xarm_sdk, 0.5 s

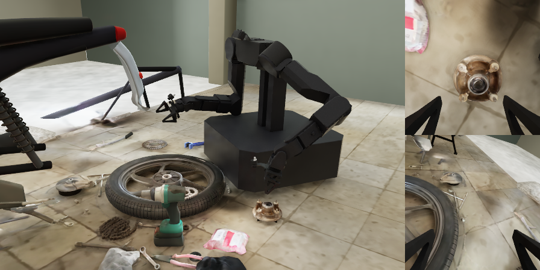R 446 -241 307, 94 0 -35, 11 -95 30, 99. L 162 459 155, 25 -11 -96, -50 -87 -3, 79. Camera 917 1678 908, -33 -88 -34, -94 35 0
right.set_servo_cartesian([445.9, -241.2, 306.6, 140.0, -62.7, 43.1])
right.set_gripper_position(845)
left.set_servo_cartesian([161.8, 459.3, 154.9, -178.3, -16.0, -30.2])
left.set_gripper_position(668)

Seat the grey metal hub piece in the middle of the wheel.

left.set_servo_cartesian([140.9, 473.9, 127.4, -179.4, -12.9, -30.1])
